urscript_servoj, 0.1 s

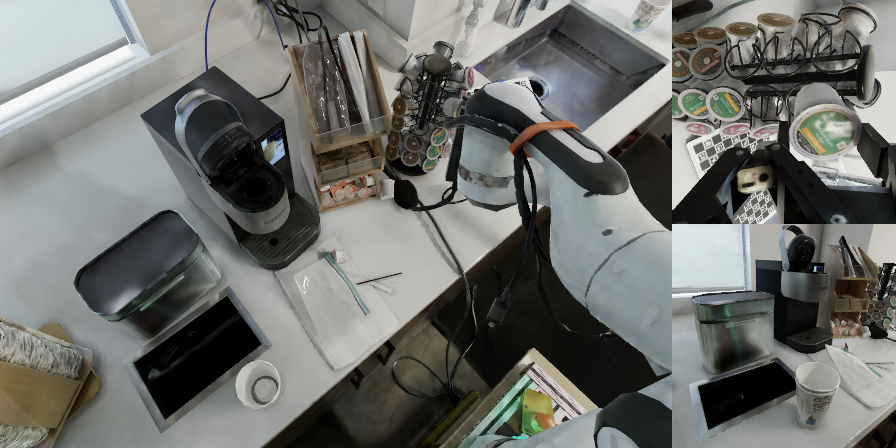R joints -10 -7 -14 -125 95 184 5, 550 -362 331, 76 -40 -51, 36 -39 85, 50. Camera 262 240 1015, 34 -30 -89, -65 -76 0
servoj([-0.1730, -0.1186, -0.2459, -2.1813, 1.6667, 3.2120, 0.0866])
rq_move(104)

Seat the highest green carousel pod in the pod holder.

servoj([-0.1845, -0.2677, -0.2690, -2.3241, 1.4220, 2.9875, 0.1060])
rq_move(225)
